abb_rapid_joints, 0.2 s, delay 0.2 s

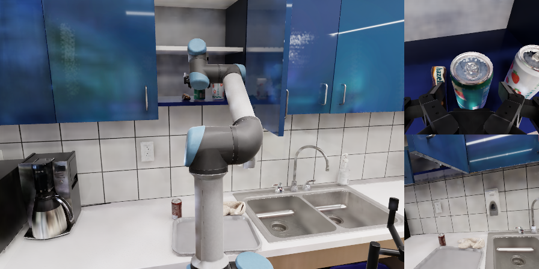R joints -186 -81 50 -113 -96 4, 664 37 715, 79 -20 -58, -24 -97 0, 79. Camera -686 313 784, 95 -20 -22, -21 -98 0
MoveAbsJ [-186.1,-81.5,49.8,-113.1,-96.4,4.3], vmax, fine, tool0;
g_MoveTo 79.1;

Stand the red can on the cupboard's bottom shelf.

MoveAbsJ [-185.1,-100.6,72.2,-116.6,-92.5,1.6], vmax, fine, tool0;
g_MoveTo 79.3;
